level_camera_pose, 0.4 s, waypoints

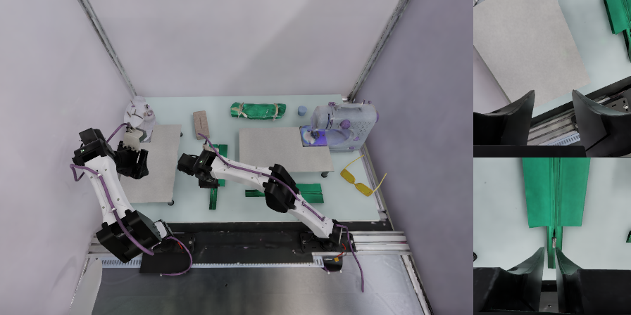R -126 890 401, 0 92 38, 100 2 -4, 16. L -368 745 403, 24 83 51, 91 -1 -41, 54. Camera 958, -2 86 51, 100 2 0
R469722350500592538600502496016 L408686351524583551591499459054

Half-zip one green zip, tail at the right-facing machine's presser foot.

R469728350504593536600498495016
